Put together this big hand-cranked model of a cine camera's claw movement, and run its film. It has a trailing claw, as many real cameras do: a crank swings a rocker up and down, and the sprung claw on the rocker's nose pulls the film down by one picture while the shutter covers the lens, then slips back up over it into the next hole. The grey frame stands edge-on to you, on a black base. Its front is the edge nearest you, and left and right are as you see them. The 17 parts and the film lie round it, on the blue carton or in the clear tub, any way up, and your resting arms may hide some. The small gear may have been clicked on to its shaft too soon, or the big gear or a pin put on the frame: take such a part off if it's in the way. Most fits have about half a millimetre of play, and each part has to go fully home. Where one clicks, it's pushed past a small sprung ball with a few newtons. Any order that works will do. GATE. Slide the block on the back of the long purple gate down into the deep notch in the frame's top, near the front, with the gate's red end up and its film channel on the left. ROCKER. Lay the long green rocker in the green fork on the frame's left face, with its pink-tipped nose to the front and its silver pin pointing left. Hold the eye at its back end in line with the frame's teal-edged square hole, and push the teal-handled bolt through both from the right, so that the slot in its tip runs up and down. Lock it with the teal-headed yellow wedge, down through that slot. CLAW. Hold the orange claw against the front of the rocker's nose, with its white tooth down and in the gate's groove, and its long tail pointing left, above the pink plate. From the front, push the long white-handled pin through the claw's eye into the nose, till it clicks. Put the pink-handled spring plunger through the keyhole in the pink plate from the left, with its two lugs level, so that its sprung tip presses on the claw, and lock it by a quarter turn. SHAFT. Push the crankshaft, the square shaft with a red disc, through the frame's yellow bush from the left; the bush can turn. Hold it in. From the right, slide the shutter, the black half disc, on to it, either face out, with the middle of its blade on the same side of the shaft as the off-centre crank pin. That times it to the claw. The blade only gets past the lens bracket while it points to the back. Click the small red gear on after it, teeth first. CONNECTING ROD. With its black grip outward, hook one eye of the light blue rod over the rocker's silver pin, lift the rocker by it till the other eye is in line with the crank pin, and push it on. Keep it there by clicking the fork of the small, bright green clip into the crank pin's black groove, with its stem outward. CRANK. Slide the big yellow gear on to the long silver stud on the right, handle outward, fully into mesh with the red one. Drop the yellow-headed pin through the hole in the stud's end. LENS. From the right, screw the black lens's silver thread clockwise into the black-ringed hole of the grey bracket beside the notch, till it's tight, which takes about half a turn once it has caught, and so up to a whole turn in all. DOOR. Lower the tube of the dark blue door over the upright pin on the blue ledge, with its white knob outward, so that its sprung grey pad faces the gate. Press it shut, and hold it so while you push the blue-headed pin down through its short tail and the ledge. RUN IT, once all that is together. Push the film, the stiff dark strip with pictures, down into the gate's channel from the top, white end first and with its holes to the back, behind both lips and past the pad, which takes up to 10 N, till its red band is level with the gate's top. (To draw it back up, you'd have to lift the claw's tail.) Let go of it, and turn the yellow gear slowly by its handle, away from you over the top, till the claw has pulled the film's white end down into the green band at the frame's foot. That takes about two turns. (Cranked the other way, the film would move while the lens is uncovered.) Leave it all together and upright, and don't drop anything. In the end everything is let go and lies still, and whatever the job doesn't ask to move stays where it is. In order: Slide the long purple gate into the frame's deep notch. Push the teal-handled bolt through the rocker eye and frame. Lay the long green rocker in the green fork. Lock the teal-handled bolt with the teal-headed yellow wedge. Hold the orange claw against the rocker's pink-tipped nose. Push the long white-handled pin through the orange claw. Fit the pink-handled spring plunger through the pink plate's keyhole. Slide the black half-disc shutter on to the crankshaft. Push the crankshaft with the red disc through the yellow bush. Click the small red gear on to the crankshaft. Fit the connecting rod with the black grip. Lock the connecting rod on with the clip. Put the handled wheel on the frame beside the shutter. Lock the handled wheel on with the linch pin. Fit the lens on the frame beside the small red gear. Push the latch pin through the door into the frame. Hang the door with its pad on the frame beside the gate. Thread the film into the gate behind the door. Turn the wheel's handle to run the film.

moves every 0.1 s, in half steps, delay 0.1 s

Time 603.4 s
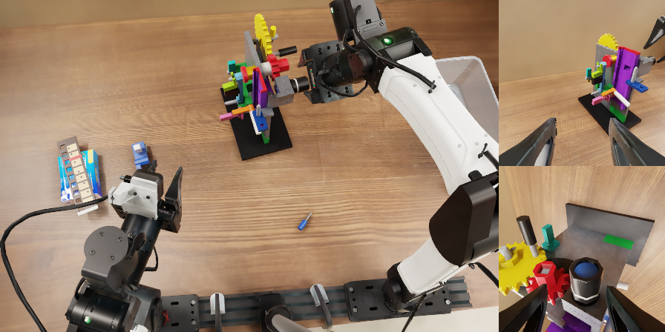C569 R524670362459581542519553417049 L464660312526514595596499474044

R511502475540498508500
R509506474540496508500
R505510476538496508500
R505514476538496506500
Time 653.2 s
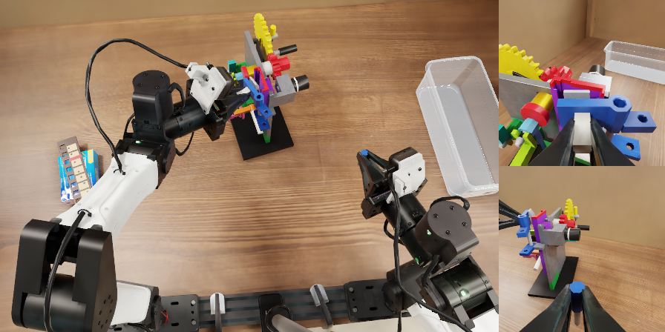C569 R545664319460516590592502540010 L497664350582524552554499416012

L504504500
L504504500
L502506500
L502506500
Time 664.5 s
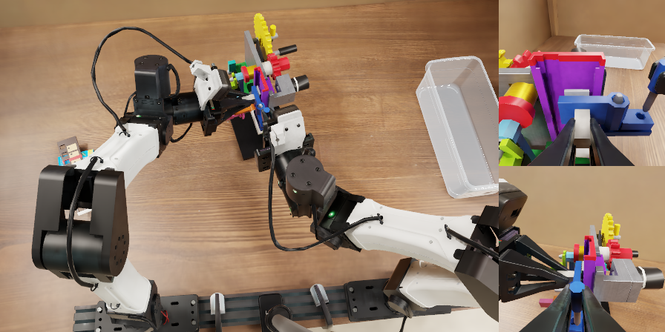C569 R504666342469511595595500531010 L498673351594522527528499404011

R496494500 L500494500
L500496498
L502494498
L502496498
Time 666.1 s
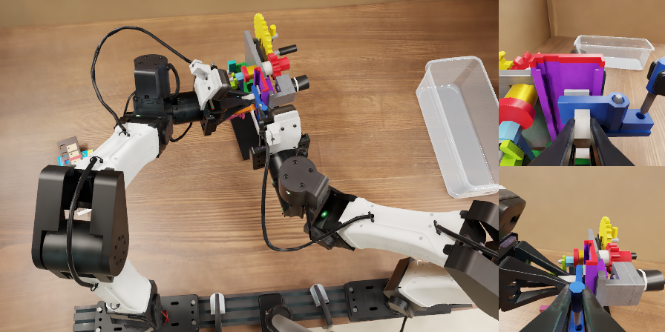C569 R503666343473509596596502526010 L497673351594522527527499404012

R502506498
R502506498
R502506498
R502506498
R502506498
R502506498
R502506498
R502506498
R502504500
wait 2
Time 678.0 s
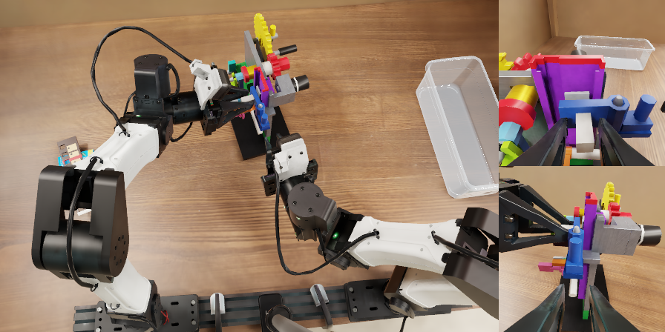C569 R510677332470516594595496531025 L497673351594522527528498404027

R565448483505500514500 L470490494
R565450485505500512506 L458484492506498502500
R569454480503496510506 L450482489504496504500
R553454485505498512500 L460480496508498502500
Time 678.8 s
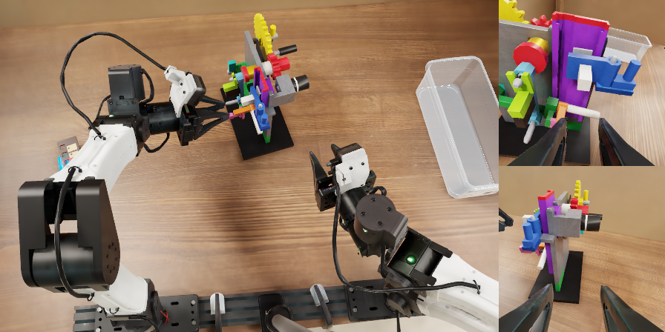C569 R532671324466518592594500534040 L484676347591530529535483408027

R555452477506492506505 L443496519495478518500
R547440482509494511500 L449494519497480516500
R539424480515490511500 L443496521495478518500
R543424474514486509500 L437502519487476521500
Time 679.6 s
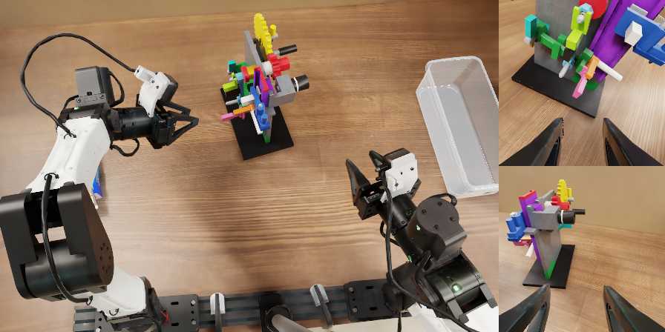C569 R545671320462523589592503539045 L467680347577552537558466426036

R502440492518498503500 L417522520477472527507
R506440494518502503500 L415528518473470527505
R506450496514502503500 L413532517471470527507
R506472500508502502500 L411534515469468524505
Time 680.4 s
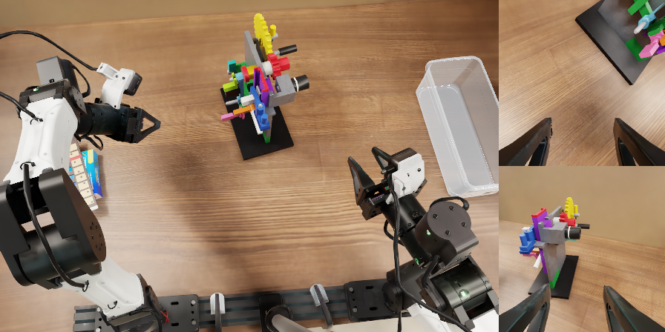C569 R545664319460517590592502540045 L444688349553578534582461459053

L407534509465466524507
L408534505463466524505
L408536505465466526507
L408536505465468526505
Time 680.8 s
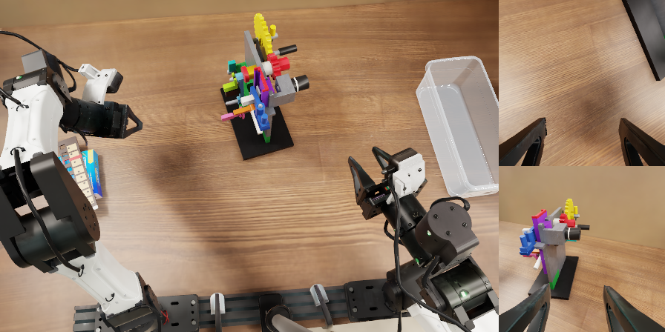C569 R545664319460516590592502540045 L433692350541588525591463480062

L406534503463466526507
L404534503463466526505
L404534501463466526500
L406534499463466526500
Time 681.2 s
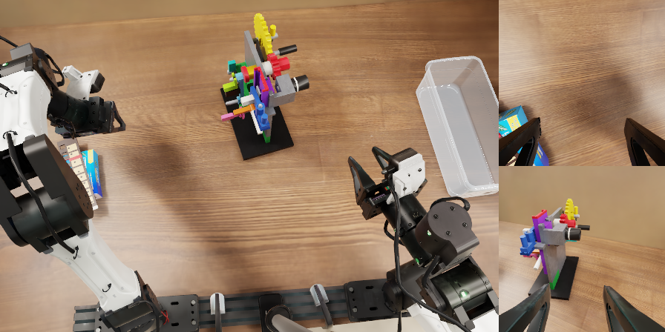C569 R545664319460516590592502540045 L421697350530595512595470500069

L406534497463466526500
L404534497463466526500
L428526498473476521500
L432524498477478521500
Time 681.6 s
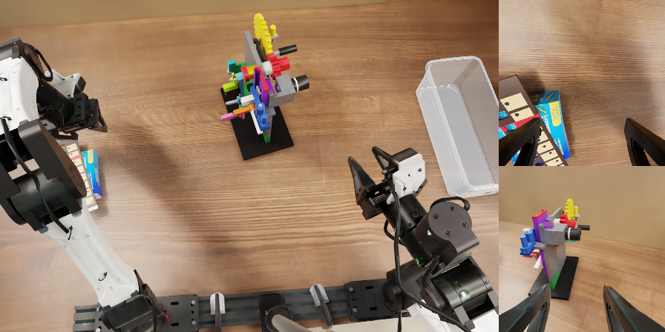C569 R545664319460516590592502540045 L410702350521598499596480519069

L438520497477478521500
L436522499477478521500
L448520495481484517500
L454518496483486515500
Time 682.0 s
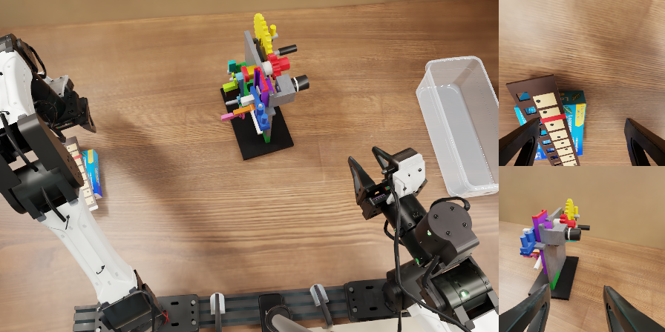C569 R545664319460516590592502540045 L403704350516598490595488529069

L458514496485488513500
L458516498485488513500
L460518496485488511500
L462518496485488511500
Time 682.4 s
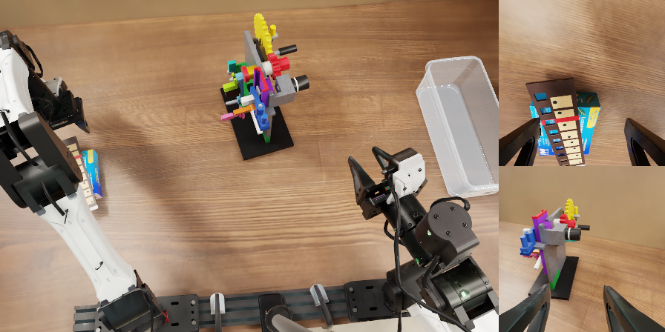C569 R545664319460516590592502540045 L400705350514598485594492534069

L462516496487490511500
L462516496487490511500
L468514494489492511500
L474514495491494510500
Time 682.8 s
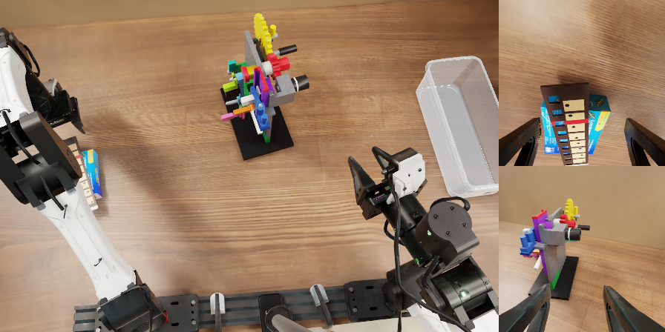C569 R545664319460516590592502540045 L397706350512598482592496538069

L478512495494496508500
L480510495494498508500
L482512495494498508500
L482512495494498508500
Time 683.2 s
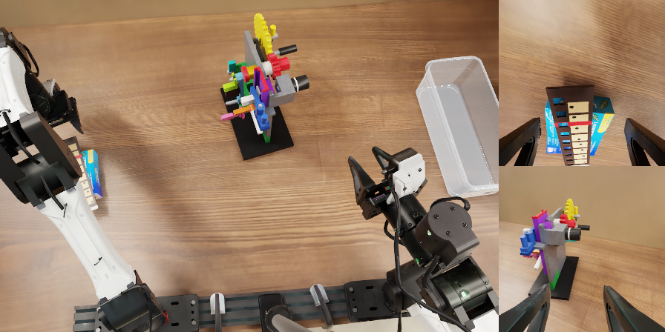C569 R545664319460516590592502540045 L396706350511598481592497539069

L486510495496498506500
L490504497
L494500500
hold
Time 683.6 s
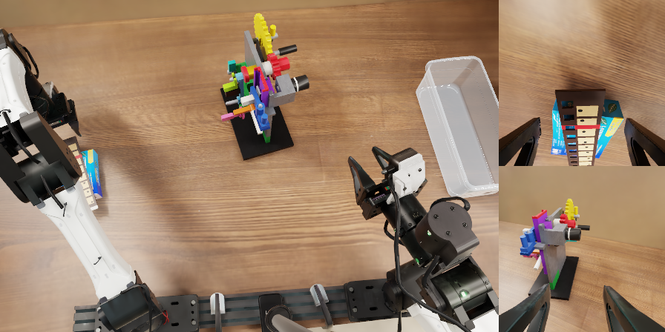C569 R545664319460516590592502540045 L394707350509597479592500539069

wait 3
L504512502500500502500
L506522504498502504500
L508524500
L510528493494502502500
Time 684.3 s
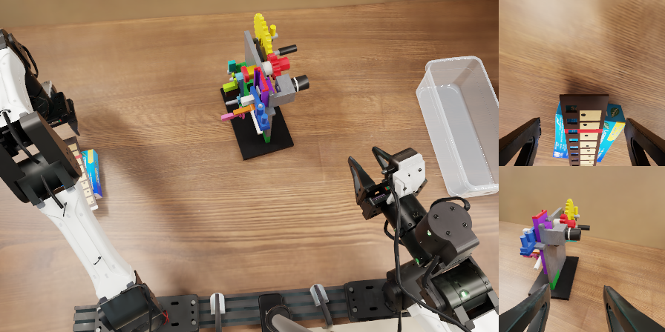C569 R545664319460516590592502540045 L393708350507598480592502540069

L513530491
L513528491
L511522491
L509518490498500500500
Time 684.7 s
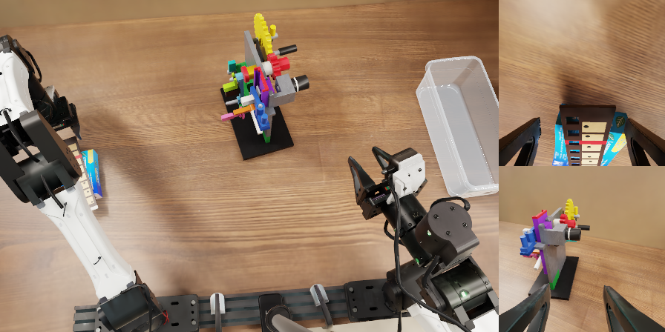C569 R545664319460516590592502540045 L393712350506597478592503540069

L507518488
L507510488
L506502492
L506496496
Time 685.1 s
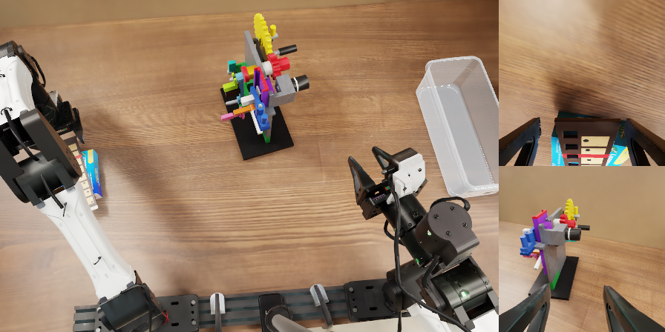C569 R545664319460516590592502540045 L394715349507597477592503540069

L506494496
L506494496
L506494496
L504490498
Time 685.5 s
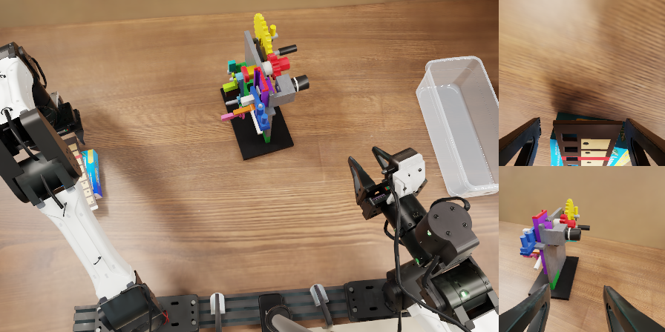C569 R545664319460516590592502540045 L394716348507597476592503540069

L502486502
L500484502
L500486502
L500492502
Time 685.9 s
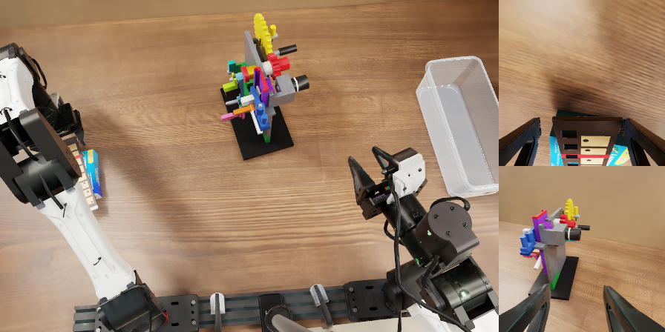C569 R545664319460516590592502540045 L394715348506597477592503540069

hold
hold
hold
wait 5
L500502500500500500460
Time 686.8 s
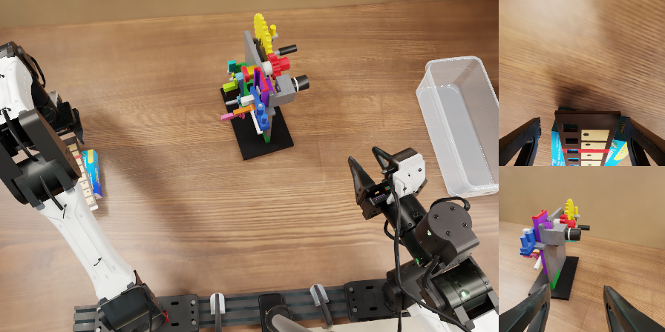C569 R545664319460516590592502540045 L394714348506597478591503540069

L500502500500500500460
L500502500500500500460
L500502500500500500460
L500502500498500500460
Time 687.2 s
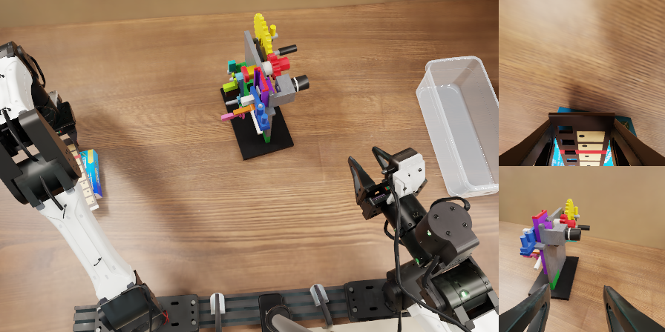C569 R545664319460516590592502540045 L394714348506597478591503540043

L500502500498500500460
hold
hold
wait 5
L502506500
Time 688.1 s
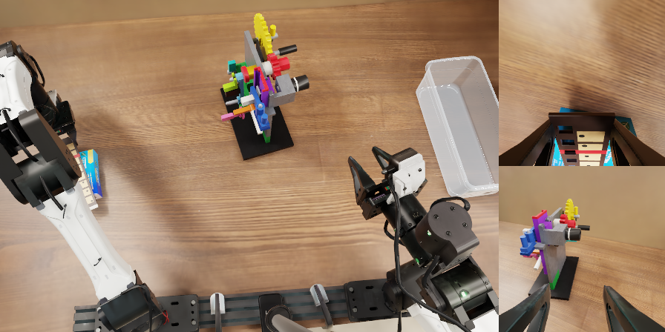C569 R545664319460516590592502540045 L393714349505598478591504540043

L504506498
L504504498
L502504498
L502504498
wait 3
L506484500
L508468504500502500490
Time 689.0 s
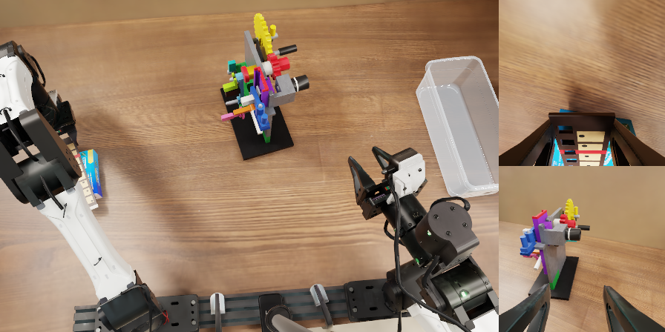C569 R545664319460516590592502540045 L394714348506597477591504540043

L514440509506506498490
L515420513512508499490
L537412512522516493490
L557402517537524490490
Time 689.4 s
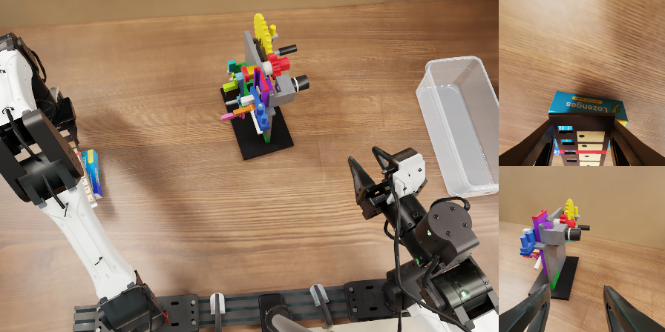C569 R545664319460516590592502540045 L397708348507597475592503538043

L577392516545530486490
L585394514545532482490
L590404511543534480490
L590414509541536478490
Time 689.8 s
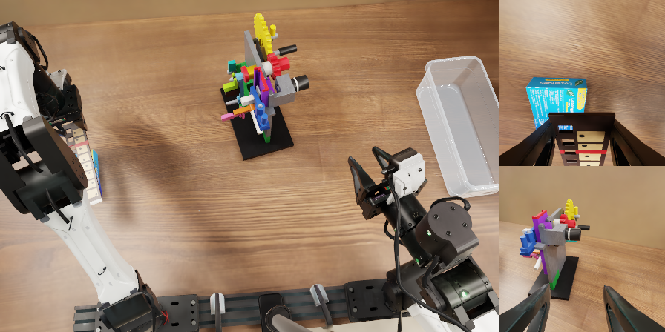C569 R545664319460516590592502540045 L408694350511599494597491525043

L592414509541536478490
L592410509543536478490
L594410509545536480490
L594408507545536478490
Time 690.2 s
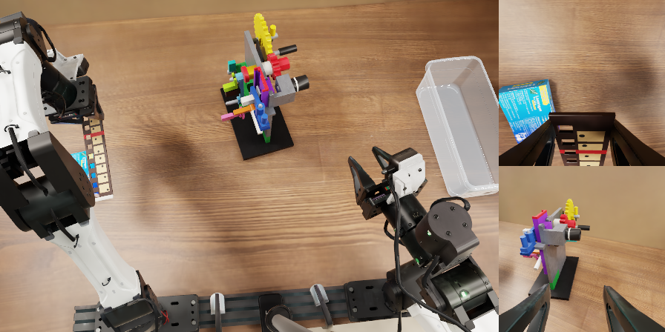C569 R545664319460516590592502540045 L421683351520598509598479507043

L596408505545536478490
L596410505545536478490
L596410503545536478490
L596410501543536478490
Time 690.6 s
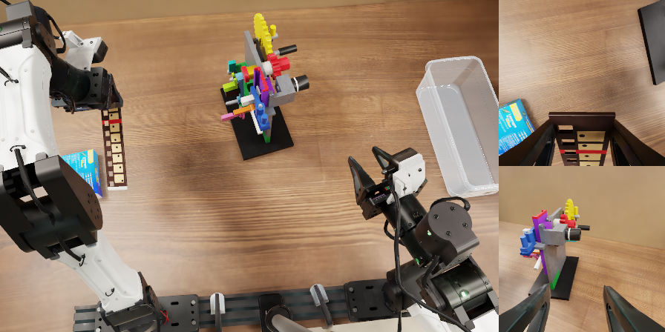C569 R545664319460516590592502540045 L435671353531592523595472486043

L594408499543536478490
L596408499545538478490
L596408497545538478490
L596408495545538478490
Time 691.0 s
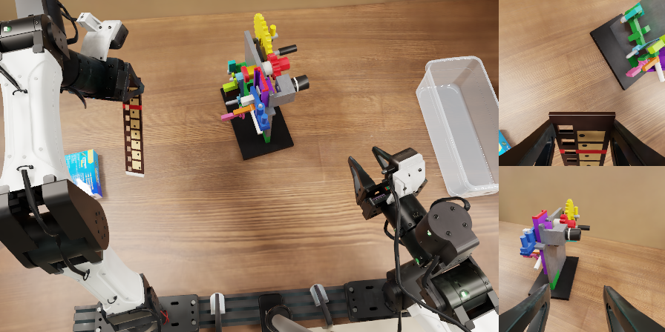C569 R545664319460516590592502540045 L448659354543584534588468466043

L594408493543536476490
L595406491543536476490
L595406489543536476490
L595402489543538478490
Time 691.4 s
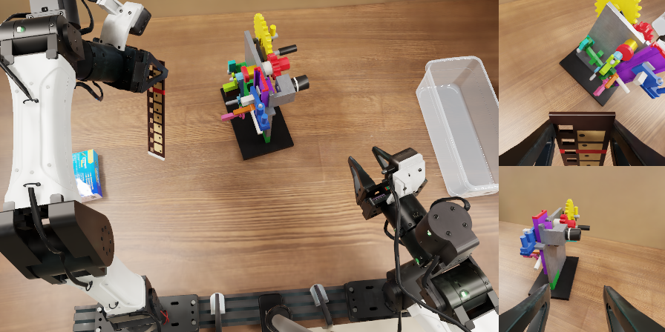C569 R545664319460516590592502540045 L461648356556572541579469446043

L593400485543538478490
L591396487545536478490
L589386487549536477490
L589378483549536477490
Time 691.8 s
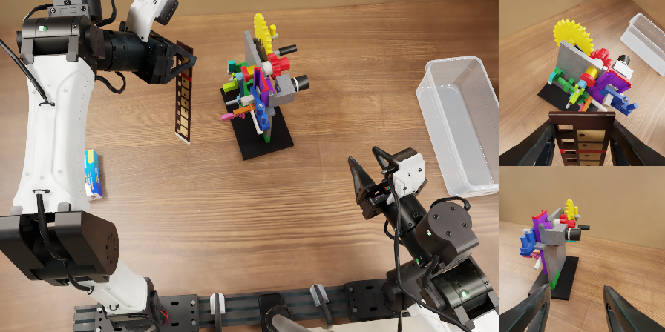C569 R545664319460516590592502540045 L475640357569559541566473430043

L587376479549536477490
L587376479547536476490
L585380476545536476490
L583384476543536476490
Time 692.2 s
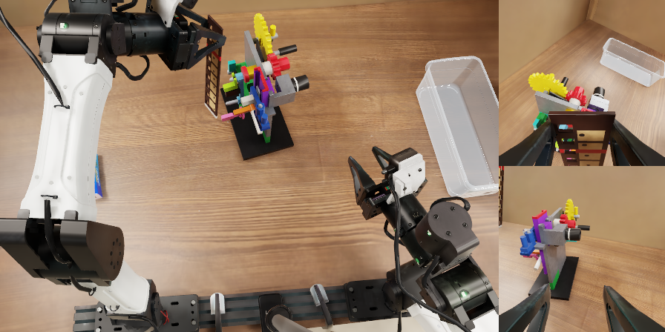C569 R545664319460516590592502540045 L489626357581543541551486415043

L581394478541536478490
L581404482537536478490
L557442483525526483490
L531474482513518489490
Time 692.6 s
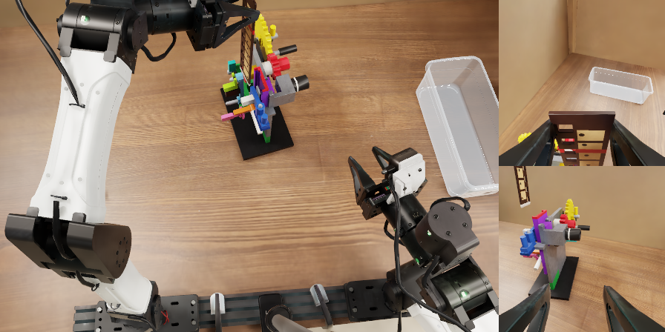C569 R545664319460516590592502540045 L501614357590527534536500407043

L511494483506512492490
L507506484504510494490
L507510484504508496490
L507506480506508496490
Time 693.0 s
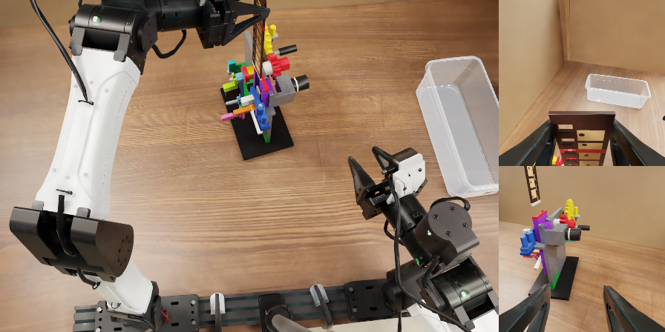C569 R545664319460516590592502540045 L503616358591525533534501406043

L505498478506508496490
L503488476506508496490
L501480474508506494490
L501478474508506494490
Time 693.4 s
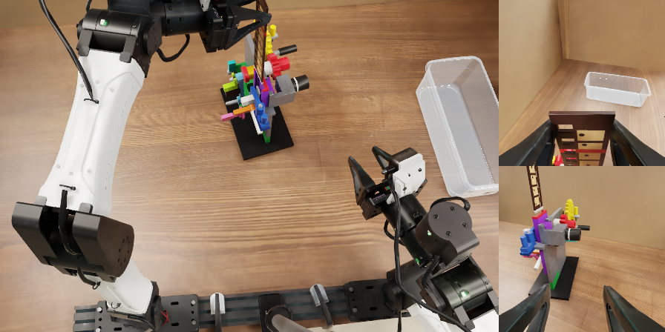C569 R545664319460516590592502540045 L503618359591525532533500406043

L501480472506506496490
L500476470506506496490
L499478474506506496490
L499484484504504498490
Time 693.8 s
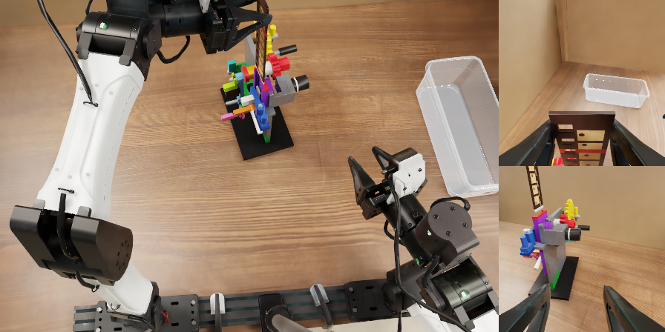C569 R545664319460516590592502540045 L503616356592523531531501405043

L500494494
hold
hold
L500502502
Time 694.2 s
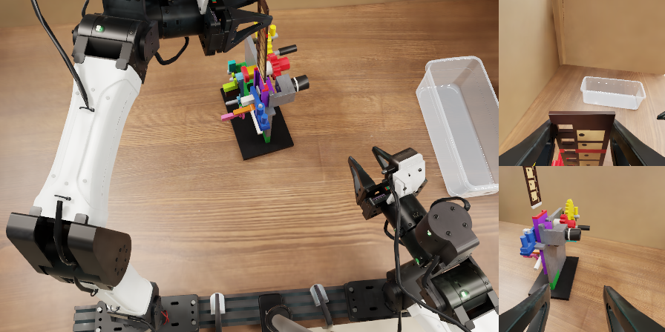C569 R545664319460516590592502540045 L503615355593522530530502405043

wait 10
L500502504
L502504506498500500490
L502506506
L500508506
L500510506
L502512506
L502514506
L502516506
L502518506
L500516506
L500514504
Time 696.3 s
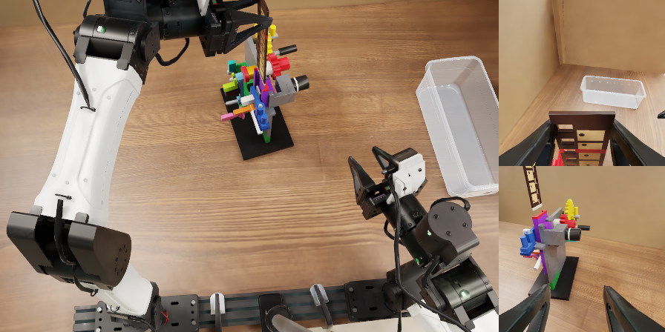C569 R545664319460516590592502540045 L503617355593523530530501405043

L500510504
L500508504
L500506504
L500506504
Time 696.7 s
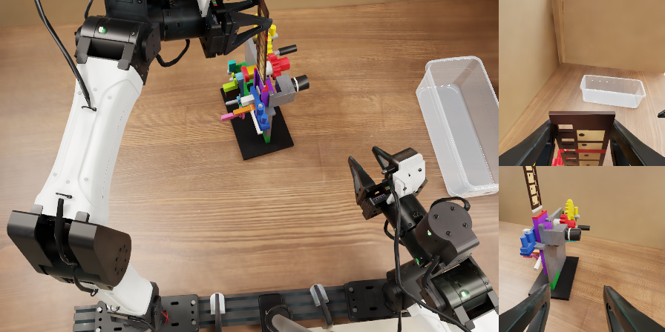C569 R545664319460516590592502540045 L503617355593523530530501405043

L500506502
L500504502
hold
hold
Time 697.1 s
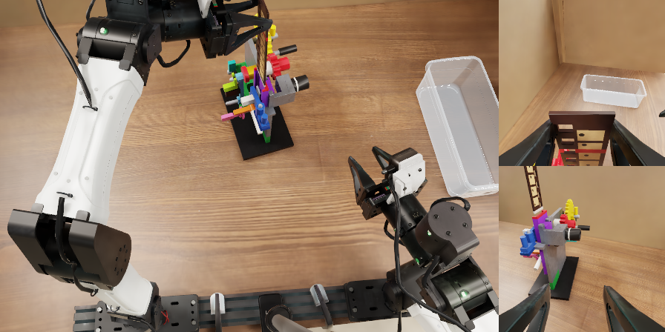C569 R545664319460516590592502540045 L504618356593523530530501405043

hold
L500502500500500500505
hold
L500502500
L500502500
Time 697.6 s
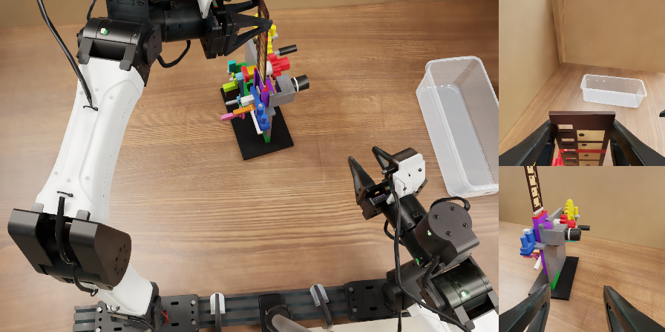C569 R545664319460516590592502540045 L504618356593523530530501405043

L500504500
hold
L498502498
L498502498
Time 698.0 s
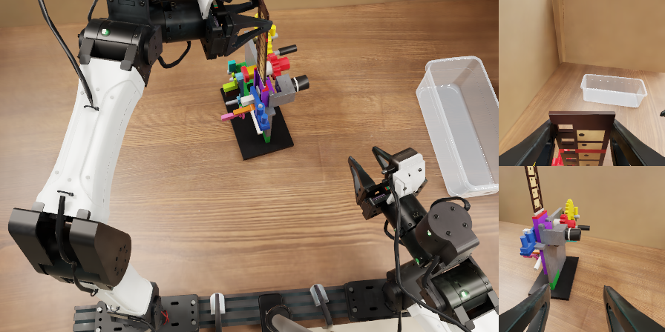C569 R545664319460516590592502540045 L504619356593523530530501405043

L500504498
L498504498
L498504498
L498502498
